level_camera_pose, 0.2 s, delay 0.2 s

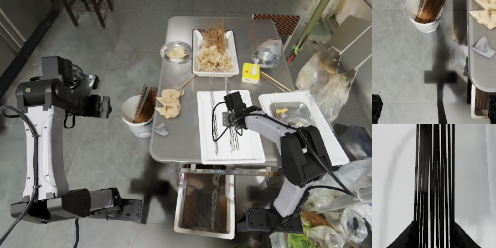R 214 794 494, 7 86 51, 100 -8 0, 30. L -305 548 383, 3 89 46, 100 0 -7, 94. Camera 865, 0 86 51, 100 0 0
R553698374507586551600492500030 L424637346503589546600500493094

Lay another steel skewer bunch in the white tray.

R551706378499583556600499504000
